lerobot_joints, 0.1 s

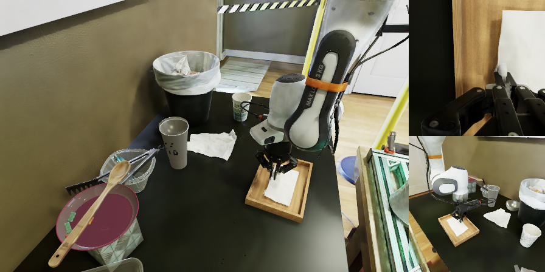R joints -6 23 0 -155 8 177 -101, 374 -55 38, -2 0 -100, -100 6 2, 9. Camera 351 561 641, 32 -73 -60, -92 -38 -2
{"j1.pos": -6.3, "j2.pos": 23.0, "j3.pos": -0.4, "j4.pos": -154.9, "j5.pos": 7.7, "j6.pos": 176.8, "j7.pos": -101.5, "grip.pos": 10}

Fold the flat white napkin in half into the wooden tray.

{"j1.pos": -6.8, "j2.pos": 24.9, "j3.pos": -0.1, "j4.pos": -154.4, "j5.pos": 7.8, "j6.pos": 179.2, "j7.pos": -101.7, "grip.pos": 0}
